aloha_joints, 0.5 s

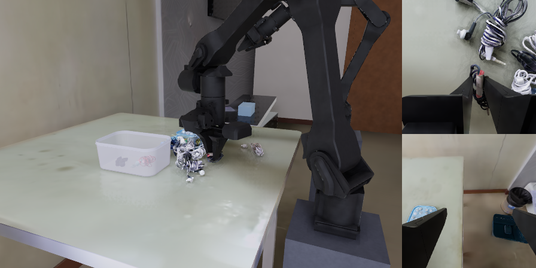R joints -1 71 74 -44 0 0, 355 -314 282, 76 -2 -65, -2 -100 0, 86. L joints -27 105 68 -55 0 -96, 280 165 33, -2 0 -100, 94 -35 -2, 11. Camera 27 793 280, 40 -87 -28, -91 -42 0
[-0.467, 1.826, 1.194, -0.958, 0.008, -1.684, 0.13, -0.010, 1.231, 1.298, -0.772, 0.008, 0.006, 1.00]

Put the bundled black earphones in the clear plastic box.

[-0.466, 1.785, 1.283, -1.083, 0.010, -1.686, 0.06, -0.010, 1.231, 1.298, -0.772, 0.008, 0.006, 1.00]
